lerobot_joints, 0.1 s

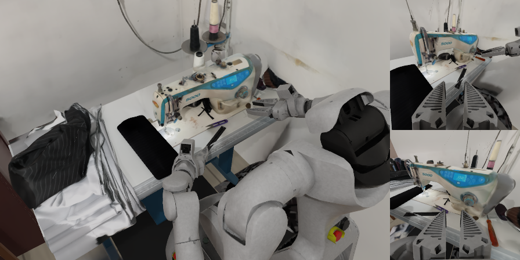R joints -114 -26 27 -147 28 -43 15, 457 -269 118, 84 27 -47, 33 -94 5, 46. L joints 100 29 -3 -147 -19 51 -28, 419 47 104, 60 -64 -48, -70 -71 7, 58. Camera -185 477 1000, 56 -39 -73, -58 -81 -1
{"right_j1.pos": -113.6, "right_j2.pos": -26.4, "right_j3.pos": 27.1, "right_j4.pos": -146.6, "right_j5.pos": 28.5, "right_j6.pos": -43.4, "right_j7.pos": 15.2, "right_grip.pos": 38, "left_j1.pos": 99.6, "left_j2.pos": 28.8, "left_j3.pos": -3.3, "left_j4.pos": -147.3, "left_j5.pos": -19.1, "left_j6.pos": 50.8, "left_j7.pos": -27.8, "left_grip.pos": 48}

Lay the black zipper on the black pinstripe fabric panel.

{"right_j1.pos": -111.5, "right_j2.pos": -26.9, "right_j3.pos": 29.4, "right_j4.pos": -147.3, "right_j5.pos": 32.6, "right_j6.pos": -49.3, "right_j7.pos": 16.7, "right_grip.pos": 38, "left_j1.pos": 91.1, "left_j2.pos": 33.1, "left_j3.pos": 1.9, "left_j4.pos": -142.9, "left_j5.pos": -18.7, "left_j6.pos": 51.8, "left_j7.pos": -30.6, "left_grip.pos": 43}
